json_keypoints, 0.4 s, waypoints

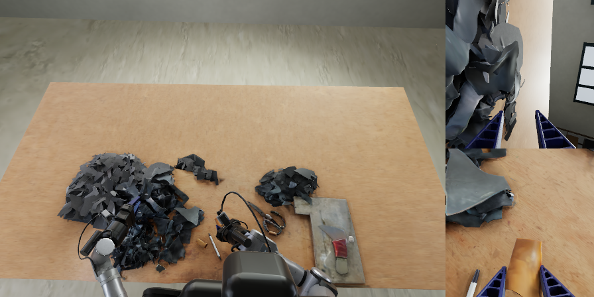R 356 78 68, 48 52 -70, 69 -72 -6, 34. L 423 464 162, 90 -16 -41, 40 -7 91, 33. Camera 64 44 1333, 49 3 -87, 5 -100 0
{"right": {"points": [297.5, 15.3, 152.6, 337.2, 97.4, 70.1, 374.1, 58.6, 66.7]}, "left": {"points": [315.1, 483.0, 210.3, 433.8, 462.3, 186.0, 412.5, 465.8, 137.4]}}

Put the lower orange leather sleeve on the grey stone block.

{"right": {"points": [297.7, 14.8, 152.5, 339.7, 94.3, 69.6, 371.6, 60.8, 66.6]}, "left": {"points": [310.8, 485.1, 226.4, 429.6, 464.2, 202.0, 407.9, 468.3, 152.8]}}
